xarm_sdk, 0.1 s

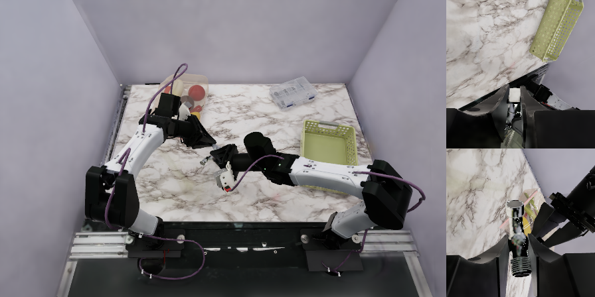R 228 94 200, 15 92 -36, 45 26 85, 24. L 297 113 195, 30 -69 -65, 23 -62 76, 16. Camera -172 63 918, 52 0 -86, 0 -100 -1
right.set_servo_cartesian([228.1, 94.3, 200.2, 113.1, -21.9, 161.6])
right.set_gripper_position(228)
left.set_servo_cartesian([297.2, 113.0, 194.8, 130.9, -1.4, 21.9])
left.set_gripper_position(155)

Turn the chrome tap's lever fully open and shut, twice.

right.set_servo_cartesian([210.7, 90.9, 184.9, 125.0, -21.0, 166.9])
right.set_gripper_position(0)
left.set_servo_cartesian([279.5, 110.6, 180.6, 147.0, 0.6, 16.8])
left.set_gripper_position(0)
